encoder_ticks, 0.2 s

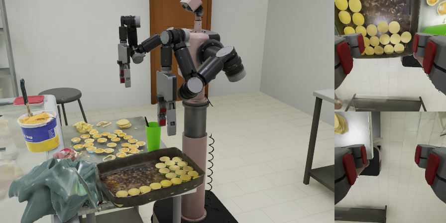R joints -33 74 -116 117 72 -146 -112, 339 -409 207, 0 2 -100, 3 -100 -2, 105. L joints -148 -72 117 -116 -72 148 -72, 339 435 215, 1 3 -100, 1 -100 -3, 105. Torso joints 177. Base. Camera 830 1844 845, -31 -89 -34, -94 33 0
1667,2887,725,3375,2868,383,773,105,362,1230,3375,732,1227,3731,1232,105,177,0,0,2048

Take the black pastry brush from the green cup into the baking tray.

1667,2887,725,3375,2868,383,773,106,362,1230,3375,732,1227,3731,1232,106,177,9,-3,2049
